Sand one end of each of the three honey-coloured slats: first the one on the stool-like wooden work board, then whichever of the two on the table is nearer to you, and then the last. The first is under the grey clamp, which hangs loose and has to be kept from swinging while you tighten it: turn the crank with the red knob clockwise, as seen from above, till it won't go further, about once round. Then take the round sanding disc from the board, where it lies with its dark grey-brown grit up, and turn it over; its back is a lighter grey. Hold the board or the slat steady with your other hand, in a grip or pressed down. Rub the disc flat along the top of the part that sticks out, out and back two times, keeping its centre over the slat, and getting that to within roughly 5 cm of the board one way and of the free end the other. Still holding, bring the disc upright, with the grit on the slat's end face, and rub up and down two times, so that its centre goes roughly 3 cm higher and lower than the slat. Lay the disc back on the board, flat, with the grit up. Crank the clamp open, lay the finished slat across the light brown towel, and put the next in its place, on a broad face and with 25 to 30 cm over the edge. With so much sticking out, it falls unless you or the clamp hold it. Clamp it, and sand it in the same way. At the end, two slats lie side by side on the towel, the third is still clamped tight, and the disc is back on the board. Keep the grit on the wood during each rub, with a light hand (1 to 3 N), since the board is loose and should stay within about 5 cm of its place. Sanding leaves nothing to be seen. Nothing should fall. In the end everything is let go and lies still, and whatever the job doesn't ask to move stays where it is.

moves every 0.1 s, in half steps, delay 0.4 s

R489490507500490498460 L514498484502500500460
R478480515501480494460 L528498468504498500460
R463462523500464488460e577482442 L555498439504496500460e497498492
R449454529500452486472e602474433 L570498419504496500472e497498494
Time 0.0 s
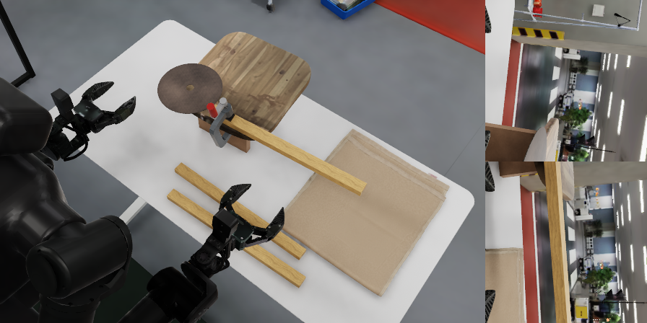C557 R520777408561509578578505438096e424750294 L421777495565500576575488435096e330754378

R436446536500442482488 L588496400506502499488
R432444539500440484495 L586498401506498499495
R438438538500442482500 L584496401506496497500e531504488
R442436537502442482500 L587494403506498497500e527508505
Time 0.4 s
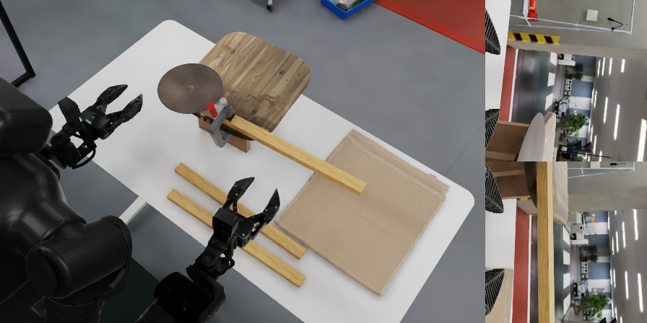C557 R514771412546506589589502454057e433748287 L428776488562497578578491438056e332754376

R444438537502444482500 L592492400508500499500
R448444537502448484500 L591492402508498497500
R459456529500460488500 L591492402508498497500e543516537
R472470522501472490500 L591490404508500499500e549518550
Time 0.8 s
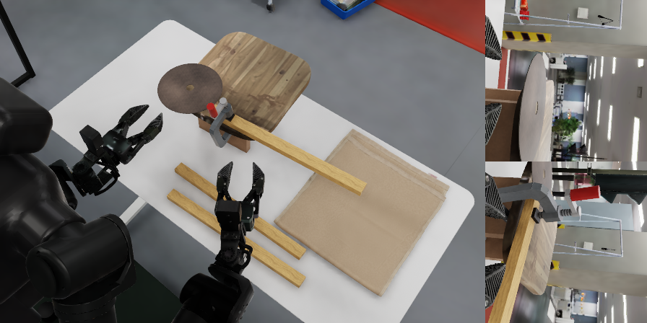C557 R499759420504503600599490496049e452744282 L443775469559493580580494440049e337754373

R485486510501486496500 L595488407510502501500
R497496504 L596488415510500499500
L582488445e574508573
L573484469504506500500
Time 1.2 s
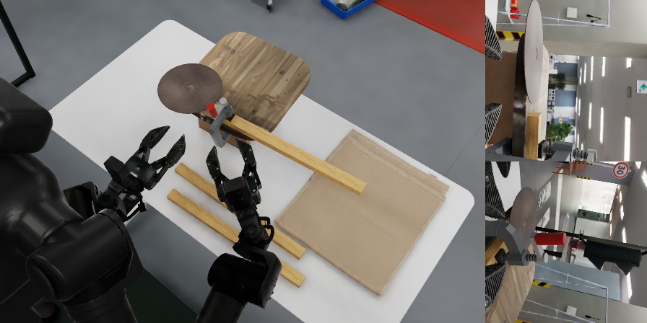C557 R489749426471503596594480529049e468742287 L460773450556488582582497443049e345757377

L539488487
L515494494e512500519
Le503500512
hold
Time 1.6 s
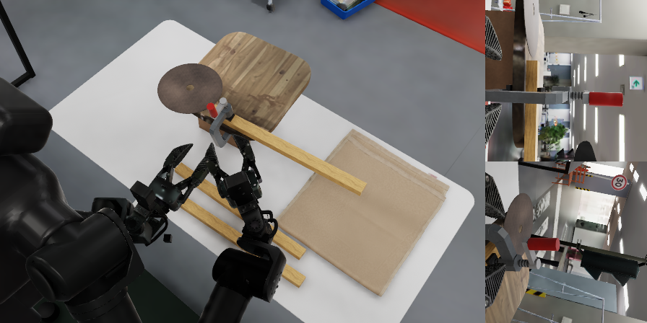C557 R488748427468503595592479532049e470742288 L475772437555485582583499445049e358759388

hold
hold
hold
hold
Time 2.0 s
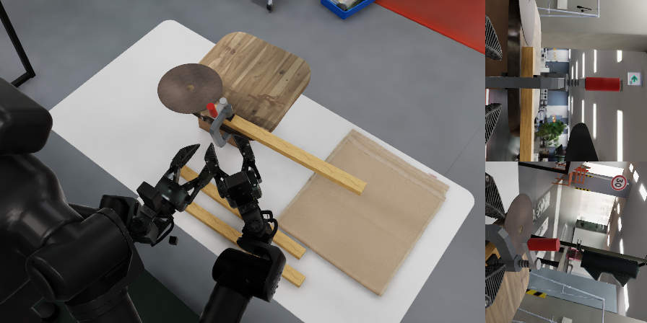C557 R488748427468503595592479532049e470742289 L479771436556484581582499443049e361759393

hold
R494482515500498500500 L510498513502498500500
R487466528 L517496526502496502500
R478450553502496498500 L525490535
R471450572 L527486535
R472464570 L526488533e530492545
R473482558 L526488531e530490547
R486496532 L518488518
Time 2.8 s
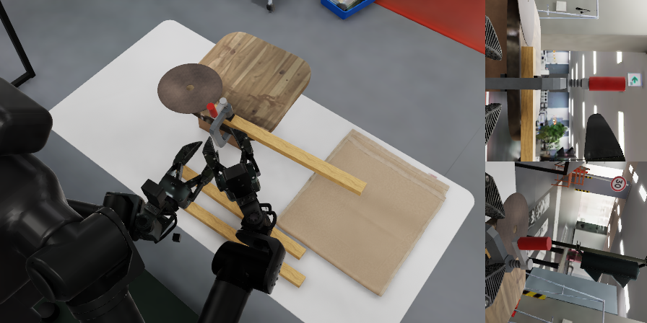C557 R486744431467503594592480533049e472743291 L481771440555484582583500445049e364759395

R495496511 L506492503
R504498501
hold
hold
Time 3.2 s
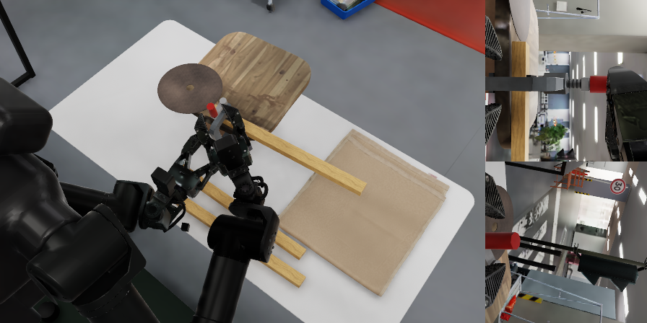C557 R481739443465503594592479535049e475745300 L485770446554484582583500445049e368758402

hold
R500500500500500502460 L500500500500498500460
R500500500500500502460 L500500500500498500460
R500500500500500500461 L502500498500500500461
R500500500500500500479 L500500500500500500480
R500500500500500500483 L500500500500500500487
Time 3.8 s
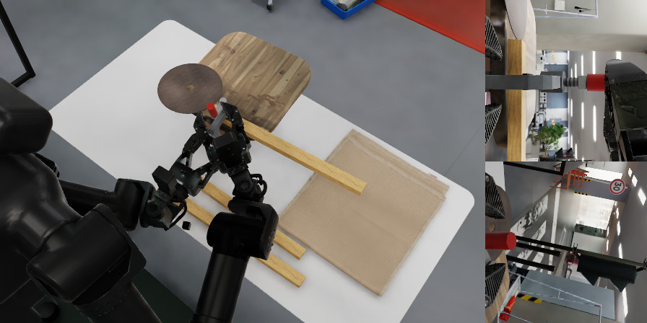C557 R481739444465503594592479534045e476745301 L486769446554483582584500445044e369757403

R500500500500500500483 L500500500500500500487
R500500500500500500483 L500500500500500500487
R499496508494500503490 L500498500494500503490
R496494517489500507490 L498496498489500507490
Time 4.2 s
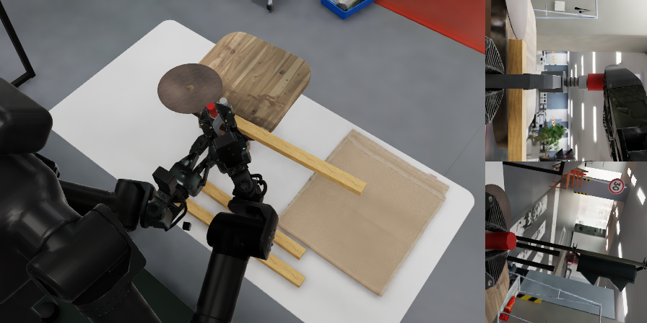C557 R481739444465503594592480534019e476745301 L486769446554483582584501445014e369757403

R491492527487498508490 L498494496487500508490
R484490534487498508490 L498492496487500508490e487500526
R488490546487500508490 L498492496485500508490e490498533
R489490554487500508490 L499490494487502510490
R501490558487500508490 L499490494487502510490
R511492559487500508490 L499492494487502508490
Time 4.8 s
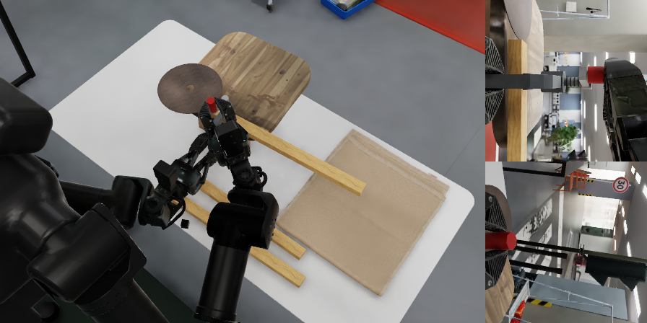C557 R481738448465508593592487536019e478745305 L486768446554492584584500446014e366758403

R521494552493500505490 L499494494492500503490e500496518
R526496543 L500496496e502496520
R534496532
R539496525 L500498500
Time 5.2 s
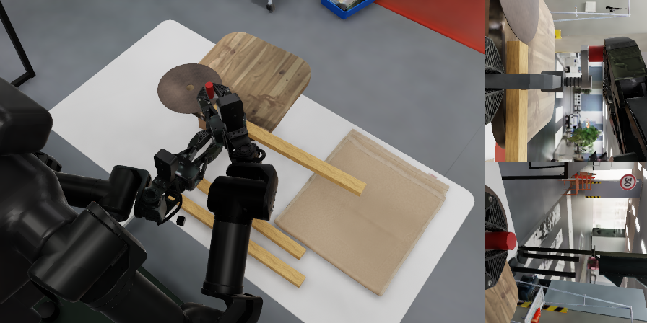C557 R480736458464515592593496537019e483745317 L485767446554504584584501446014e365758407

R544496515 L500498500
R547496508 L500498500
R548496496 L500498500
R551496486 L498498500e500496516
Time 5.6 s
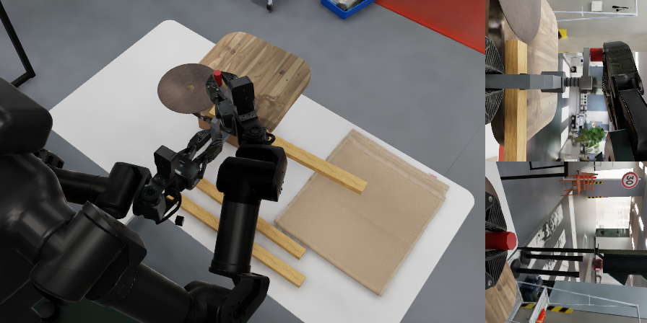C557 R485735466464516592593499537019e486743326 L485766445554506584584500446014e365757409

R543496474 L498498500e500496516
R538496467 L500496502
R527498460
R519498457
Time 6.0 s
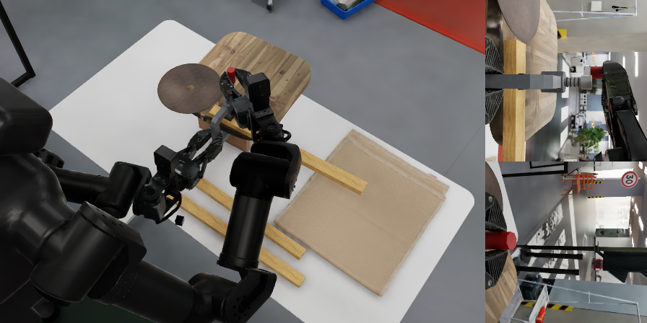C557 R493735466464516592593499537019e488741328 L485765445554506584584500446014e365757409

R506500455
R498502454
R484502456
R477502459
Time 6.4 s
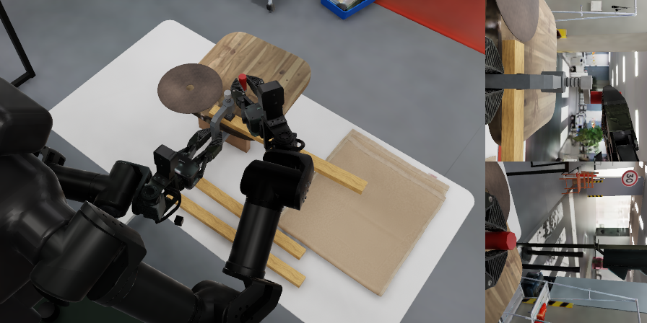C557 R499734461464516592593499537019e490739324 L485765445554506584584500446014e366757411

R466502466
R460502473
R454502484
R449502492
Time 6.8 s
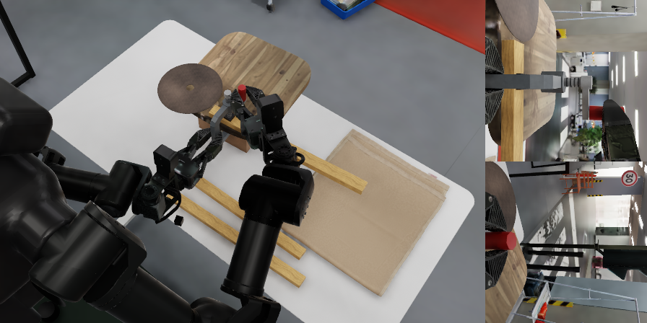C557 R499734452464516592593498536019e489740316 L485765445554506584584500445014e366757411

R450502502
R453502510
R466502514
R477502513
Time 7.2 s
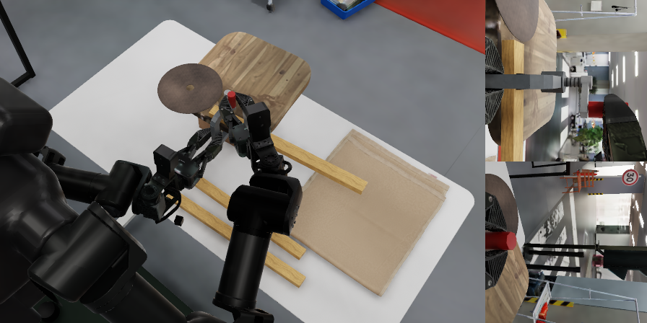C557 R492734447466517592594498535019e486741309 L485765445554506584584500446014e366757411

R489500507
R494500503
R496502502
R496502502
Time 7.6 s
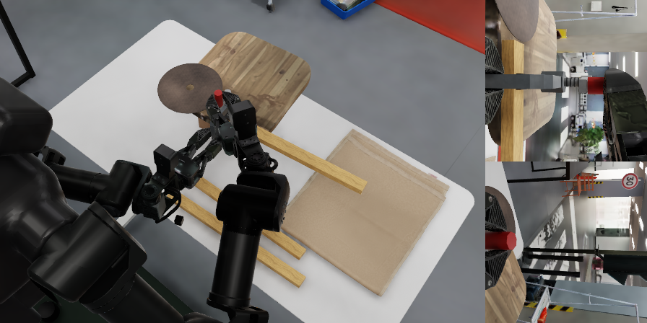C557 R485734449464516592593498537019e484742309 L485765445554506584584500446014e366757411

R496500502
R496500502
R496500502
R496502500
R496502500
R496500502
R496500502
R496502502
R496502502
R496500500500498500521 L500500498500502500525
R496500499500498500521 L500500496500502500525
R505498479500500500518 L485496478500500500522
R513494458500500500508 L475490461500500498509
R521496425499504508500 L443500447
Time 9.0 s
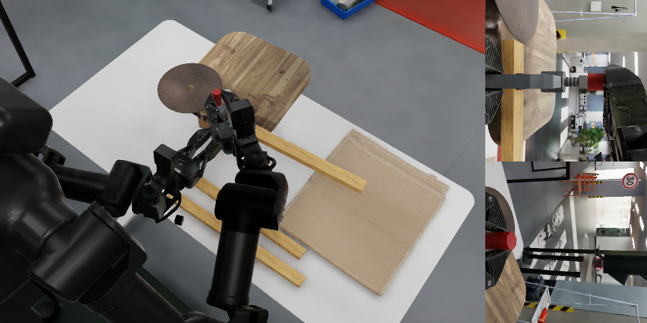C557 R484734449464517592593498536019e484742309 L485765446554506584584500446015e365757411

R522498401498506516500 L416506444
R489528427491514537500 L404524494502502498500
R455550463487520554500 L403534546503502496500e392494505
R429558483488520562500 L401538579506500497500e388486510
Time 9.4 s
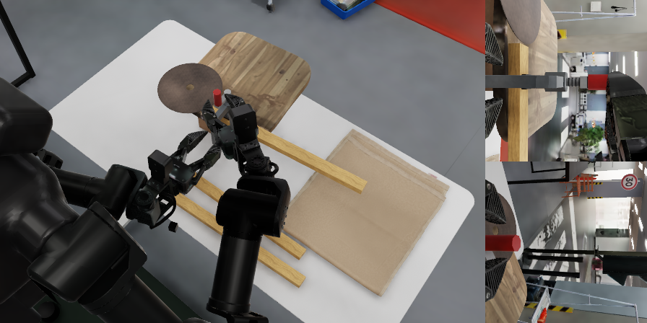C557 R486733444464516592593500536038e483742305 L481765440554506584584500446037e361757410

R432556486488520562500 L399540581504498498500
R431556497490520564500 L404530589504502498500
R434558504492522564500 L407526592504504500500
R434556520496522563500 L409516596504504500500e420456534
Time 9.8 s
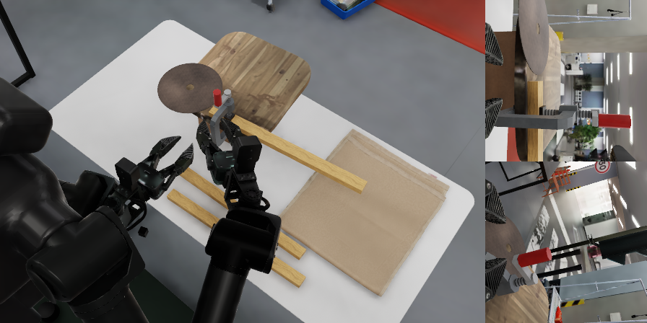C557 R481739432470512595592530525038e470745294 L462770442556503583583500444038e344757412

R440556534500524564500 L413512596504506500500e427454529
R444552551504526564500e408506524 L414508599502504500500
R445552561506526564500e421502530 L418504601502506500500
R439556564506522564500 L439496578502506500500
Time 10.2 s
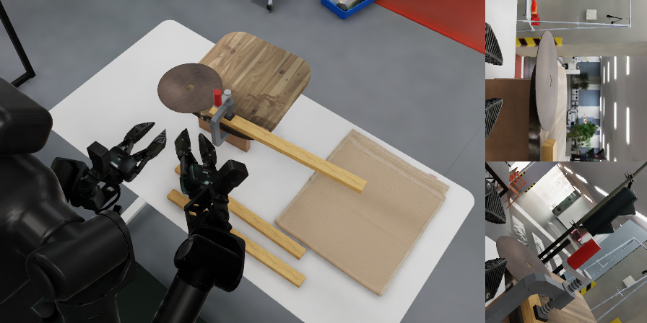C557 R469750433482507598572568509038e447751294 L443776459558501581581500442038e325750419

R440554568506524564500 L455498558502504500500
R457544576504522552500e503512542 L481496527
R458536586503514540500e535522554 L491496511
R476516586502504520500 L500494500
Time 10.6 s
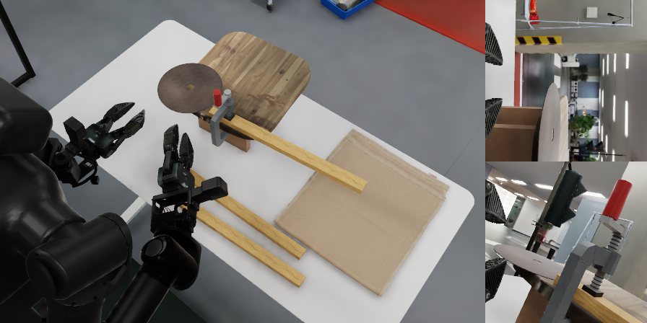C557 R459760443501499600536593501038e428753300 L427779478562501579579500438038e313741426

R488504578 L502494500
R508496565e547514557 L502494500
R507496558e547510551 L502494500
R500498532 L502494500
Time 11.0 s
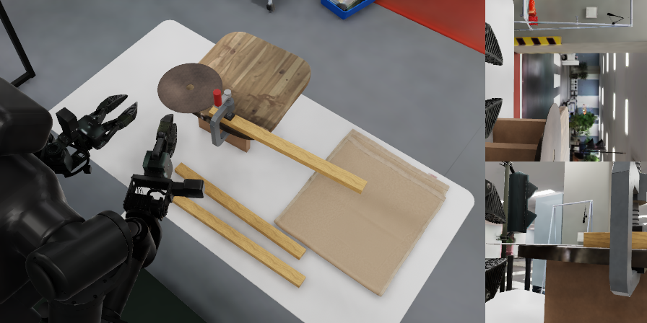C557 R453768459516499599502600501038e426756310 L423779483563501578578500437038e311737428

R499500510 L502496500
R498504498
hold
hold
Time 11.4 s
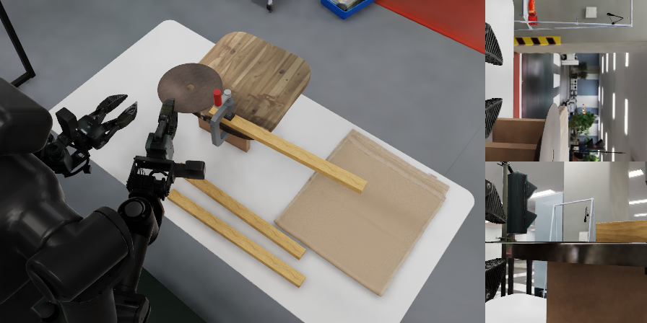C557 R454768471516498599501600502038e433758321 L423779483563500578578500437038e310737428

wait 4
R500502500500500500462 L500500500500500500463
R500504500500500500462 L500500500500500500463
R500504500500500500472 L500500500500500500473
R500502500500500500491e518502500 L500500500500500500492
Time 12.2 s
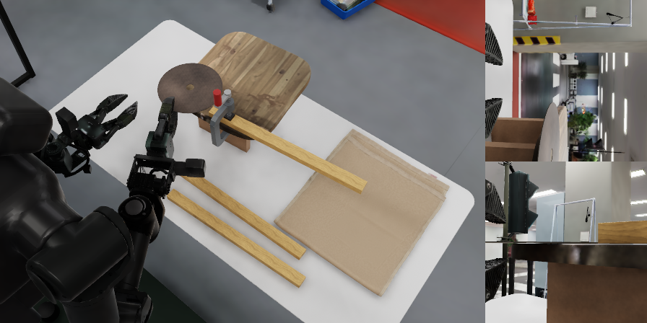C557 R453768472516498599502600501038e434758322 L423779483563500578578500437038e310737428

Re518502500
hold
R495478495
R495456489
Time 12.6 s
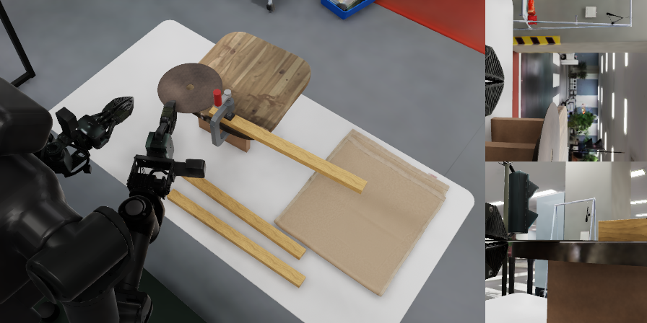C557 R453769471516498599501600502002e434758322 L423779483563500578578500437000e310737428

R491444447504486481499e573494436
R489450409503474461499e620482398
R494466384501466447499
R487466381503460445499
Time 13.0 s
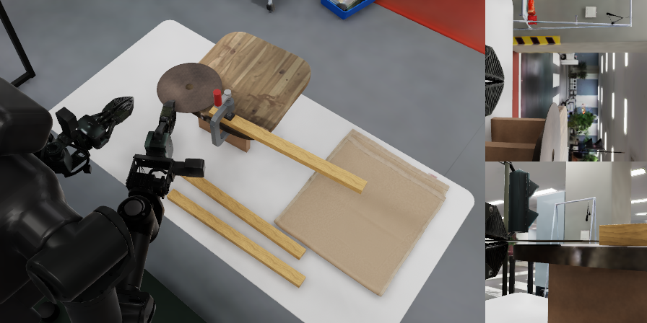C557 R453766471516499599501600501002e437758319 L423779483563500578578500437000e310737428

R509478380505464441499
R522474386509468440499
R538480399513474440499 L512484497498500502500
R551482405516476437499 L523468493495498505500
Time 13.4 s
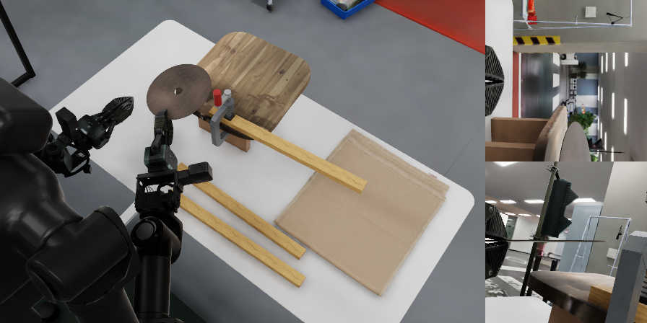C557 R450758452495496600529596506002e456752302 L423778483563500578578500437000e310737428

R566486417518480437499 L545436488491496507500
R577488426523484439499e540428465 L560416482489498507500
R584492429525486440499e525444473 L578402482487500506500
R586494431525488440499 L585408487487498510500
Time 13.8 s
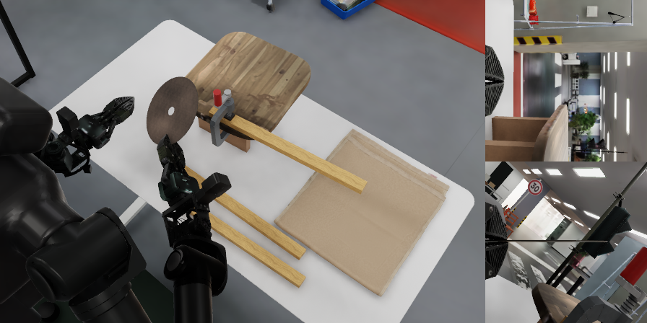C557 R455754430470496595564573523002e477735285 L424777483563502578578500437000e310736429

R587494439524492436499 L605428503489500507500
R586494443522498437499 L617454516489502505500
R583494451522504437499 L617482532489502507500e616544512
R579496456522510437499 L618496538489502507500e620536509
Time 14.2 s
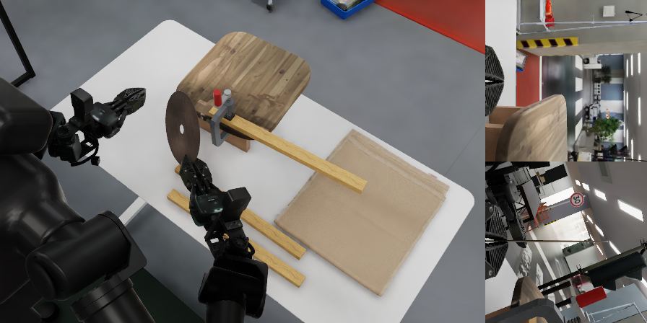C557 R469751414456497590585532542002e486721278 L436764480559516579580501440000e314735435

R578496466523516439499 L608508539489502507500
R577496470523520441499 L601508536491502507500
R575494474523522441499e456538487 L564524524495500505500
R573492475523524441499e449550494 L530536512
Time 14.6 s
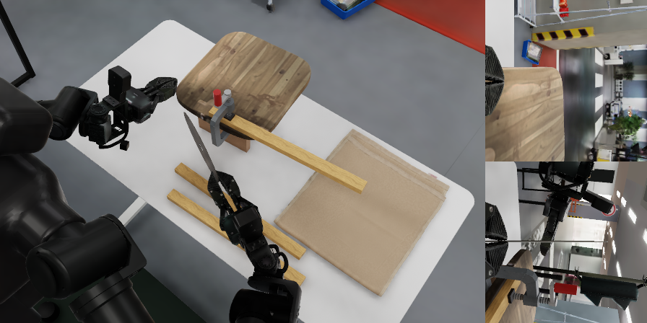C557 R484751404454503589588489546002e488715275 L456758482560526576579501438000e331742438

R569490489523526441499 L506544501
R565492502519528441499 L501534496
R556490525515532442499 L501524496
R548490544511536442499 L501522496
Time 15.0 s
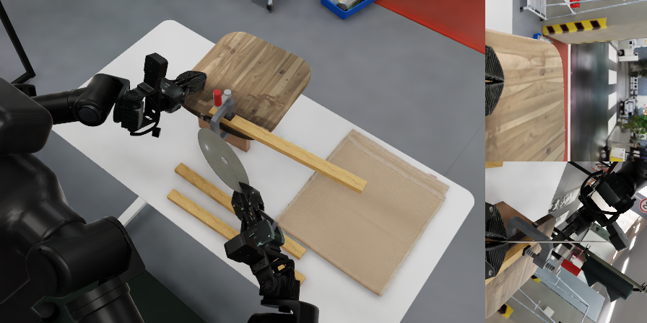C557 R501752397471507596575439527002e480720273 L475762488559533574578500437000e351745440

R531490569507538447499 L501514496
R521492586504540449499 L500512496
R506492598504538453499 L499512494
R499496603504538455499 L499512494
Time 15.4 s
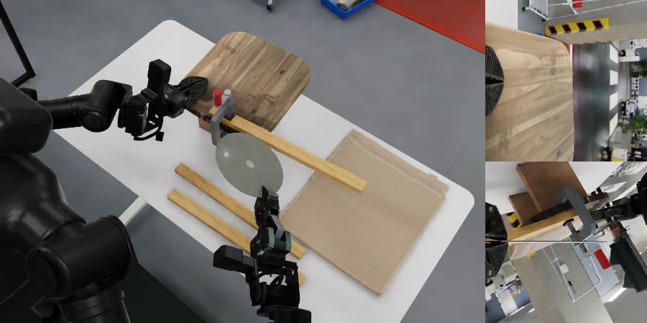C557 R513755398493507600548413509002e469731274 L476767489559533574578500437000e351746439

R476506582502522471499 L499512494
R453512562500504486499e487514528 L499512494
R468508534499498492499e508500503 L499510494
R472500522502494498499 L500510496
